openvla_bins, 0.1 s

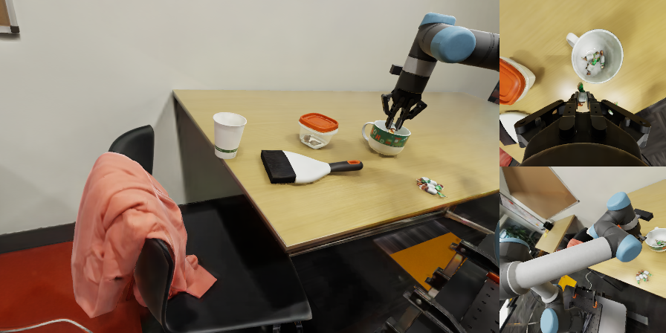R 442 -132 926, -16 85 51, 98 20 -3, 17. Camera 421, 16 -84 -51

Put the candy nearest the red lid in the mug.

130 127 132 128 128 128 0
